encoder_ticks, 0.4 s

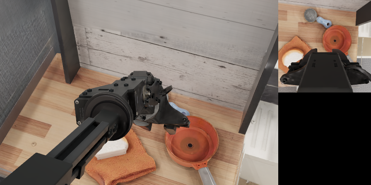R joints 0 -5 39 -15 33 6, 299 -18 99, 37 -14 -92, 4 -98 17, 28. Camera -6 -95 616, 55 20 -81, 34 -94 0
2044,1989,2496,1881,2419,2118,28

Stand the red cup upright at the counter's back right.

done
